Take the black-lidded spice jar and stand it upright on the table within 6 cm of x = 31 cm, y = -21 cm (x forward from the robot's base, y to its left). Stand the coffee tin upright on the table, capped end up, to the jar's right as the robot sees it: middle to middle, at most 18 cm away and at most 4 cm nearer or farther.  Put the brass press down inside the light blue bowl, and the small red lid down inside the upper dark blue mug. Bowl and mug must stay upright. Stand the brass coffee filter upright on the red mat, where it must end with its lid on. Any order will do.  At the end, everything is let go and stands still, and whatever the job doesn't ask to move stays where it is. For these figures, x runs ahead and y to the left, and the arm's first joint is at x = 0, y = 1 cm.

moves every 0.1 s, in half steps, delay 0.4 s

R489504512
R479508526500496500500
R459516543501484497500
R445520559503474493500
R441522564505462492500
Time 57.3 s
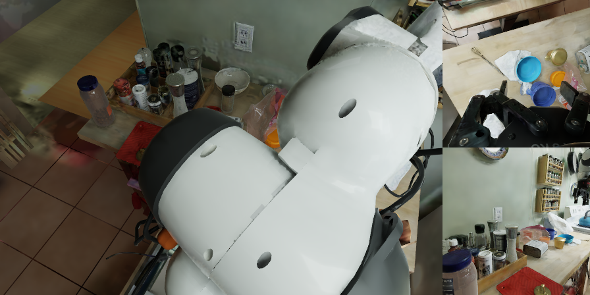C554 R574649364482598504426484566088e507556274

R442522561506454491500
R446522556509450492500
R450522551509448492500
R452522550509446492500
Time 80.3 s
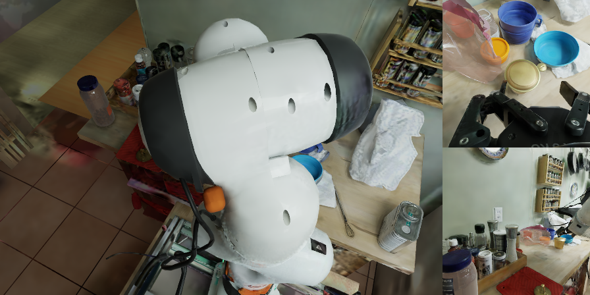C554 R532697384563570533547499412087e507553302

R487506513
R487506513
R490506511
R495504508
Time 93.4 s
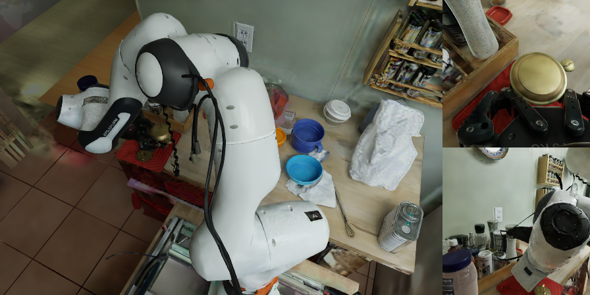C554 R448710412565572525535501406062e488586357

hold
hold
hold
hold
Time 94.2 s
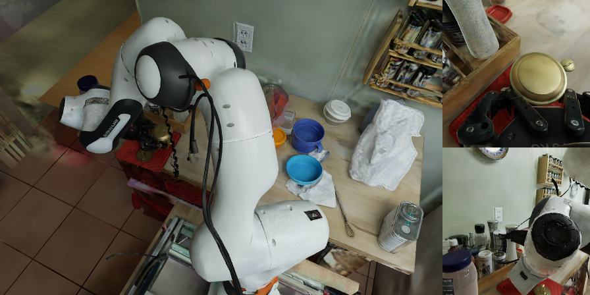C554 R449713414567571524533500406062e487589359

hold
R501498497
R501498497
hold
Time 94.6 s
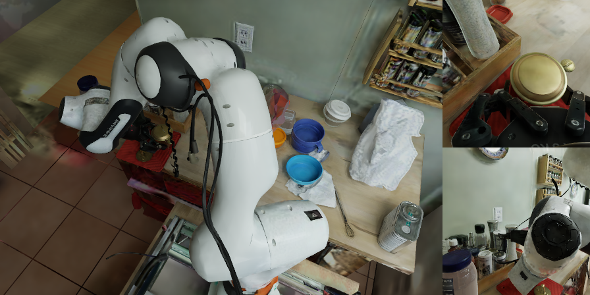C554 R449713414567571524533500406079e487589359

R501498497
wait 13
R492488491
R484476482
R466456477
R453442471
R444436472498498504500
R442436476496494505500
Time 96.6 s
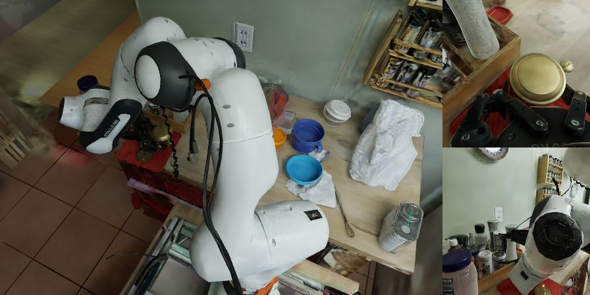C554 R448712413567571524534501406080e487588358

R453452483491484515500
R469466489484474523500
R482480490479468530500
R493488493477464534500
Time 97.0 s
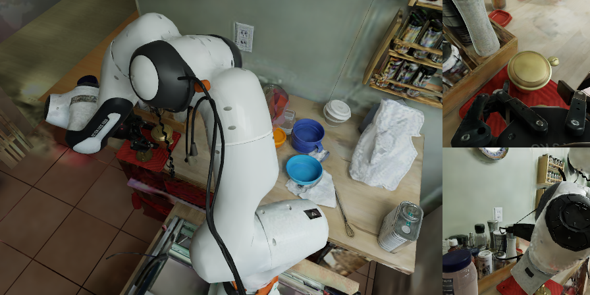C554 R442705409566571526535502406080e486584355

R498488489475462535500
R496488486474460533500
R491488482473458532489
R488488482473458532489
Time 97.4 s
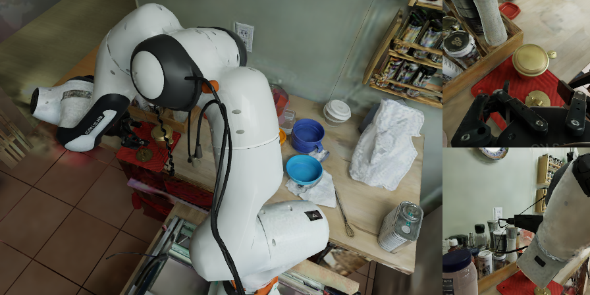C554 R435699408555578530545502411080e489578351

R487490480473458532483
R485492481472458530492
R487496480470458531486
R485498481469458530493
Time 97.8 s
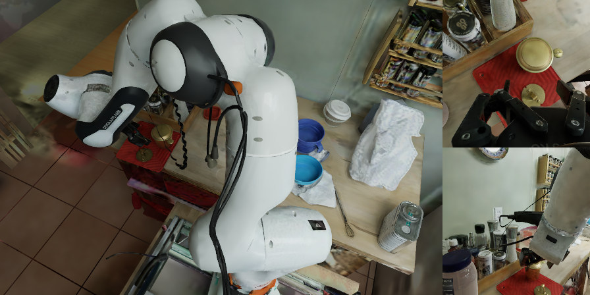C554 R434698406537589528560500420074e499571347

R487502484469458530492
R487504487471458528500
R484502494477468524500
R482506498481476519500
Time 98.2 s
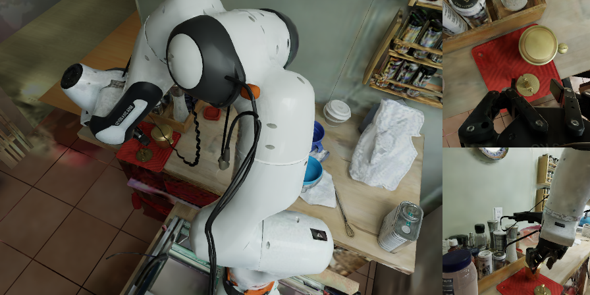C554 R433698402520596520574498433057e506567344

R476508499483480518500
R473512499483480518500
R474512500484480520500
R474508505486484519500
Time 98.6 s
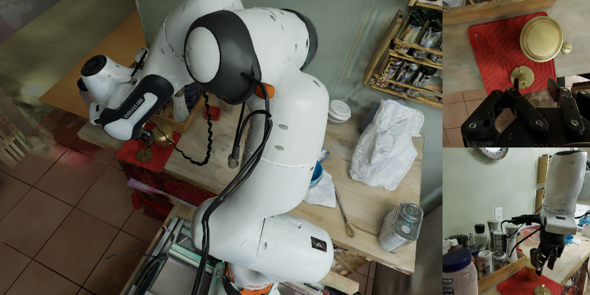C554 R435700400510599510584497446052e512567344

R475502509490490518500
R474496512494494516500
R473492513497494514500
R474488515496494512500
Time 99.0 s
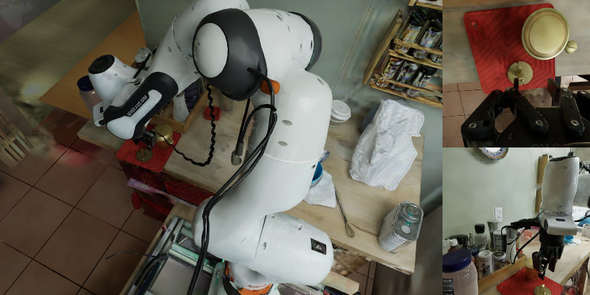C554 R435702398507600504588495453052e515568347

R474488515498496511500
R479490516498498511500
R485494514498498508500
R493498507
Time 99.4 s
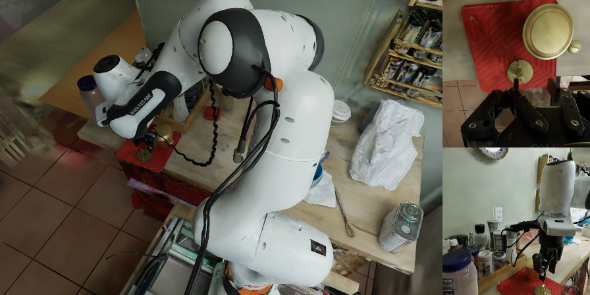C554 R435704397505600501589496456052e516570348

R497502502
hold
hold
hold
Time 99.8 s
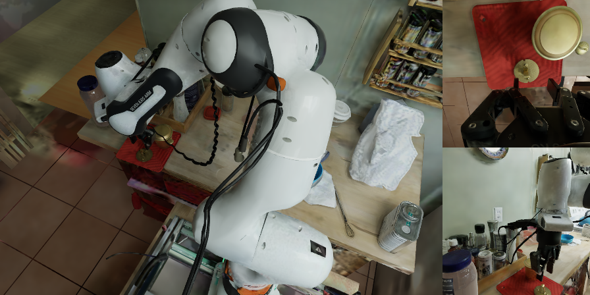C554 R432702399500600501590500457052e517570349

hold
hold
hold
R499508503
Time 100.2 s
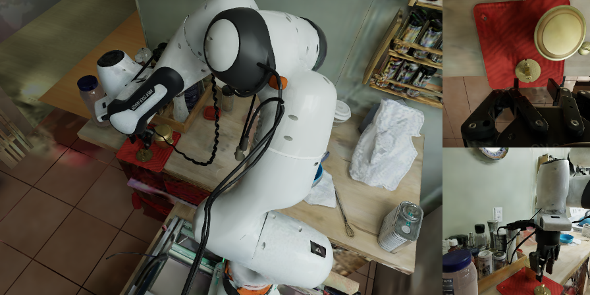C554 R431702399499600499590501457052e518571350

R497518507
R497532507
R495542508
R497546509
R495538510
R497534509
R497530509
R498530508505504497500
R498530508505504497500
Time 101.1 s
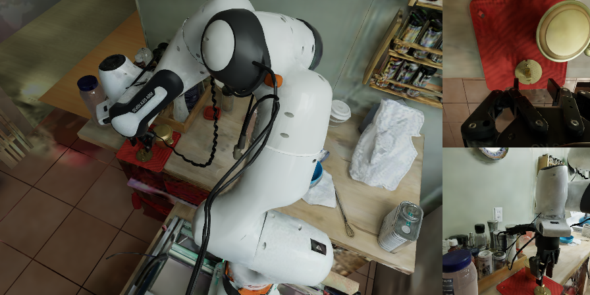C554 R431706399499600498591500458052e517573352

R498530508506504498500
R498528508506504498500
R498524508506504498500
R498518508
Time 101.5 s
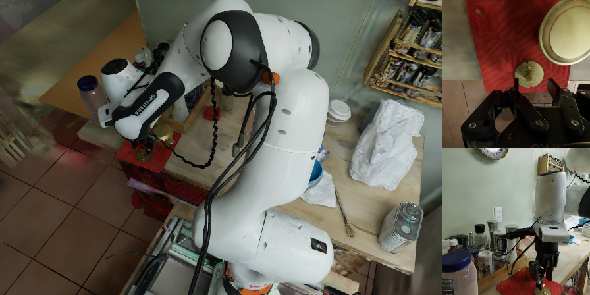C554 R431710399499600498591500458052e516575354

R498514508
R498512508
R498510508
R497510507
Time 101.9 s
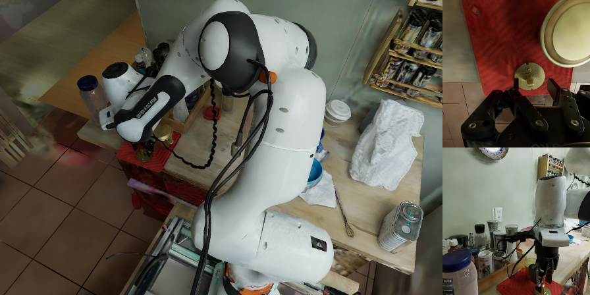C554 R431712399499600498591500458052e516576355

R498506504
R499504503
hold
hold
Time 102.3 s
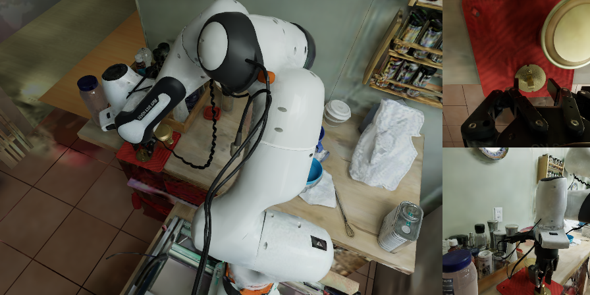C554 R431713400500600500590500457052e515576356

hold
hold
hold
R499498498500498500460
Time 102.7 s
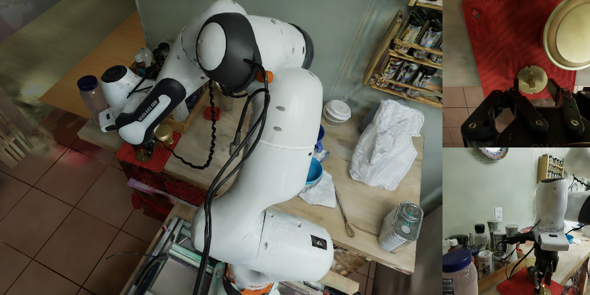C554 R431714400500600501590500457052e515577356

R499498498500498500460
R501498497500498500460
R501496497500498500461
R501496497500498500470
R501496497500498500480
R505480492500498500489
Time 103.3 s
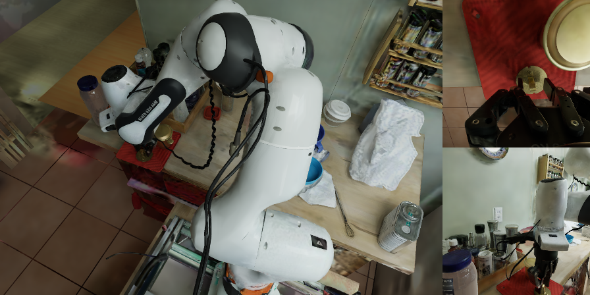C554 R431714400500600501590500456035e515577356

R511464488500498500490
R517438486499500498490
R528418484
R550416470
